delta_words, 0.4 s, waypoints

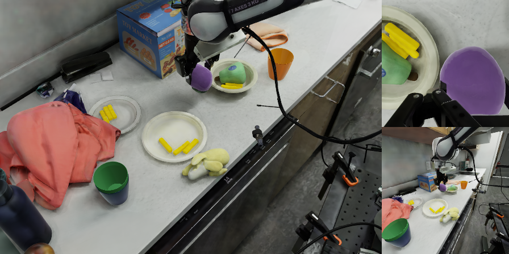R 13 721 797, 0 100 -1, -82 0 -57, 63. Camera 802, -1 77 64, 100 1 0

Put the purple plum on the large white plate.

R left 51 down 5 near 121 cw 1 close 40
